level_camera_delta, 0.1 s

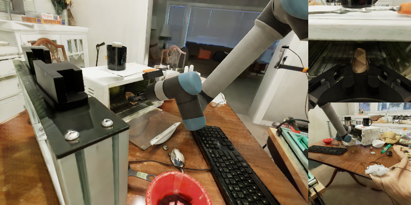R -58 281 603, -68 50 54, 62 0 78, 32. Camera 378, 5 44 90, 99 -11 0

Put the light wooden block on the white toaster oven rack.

R501503502500500500520
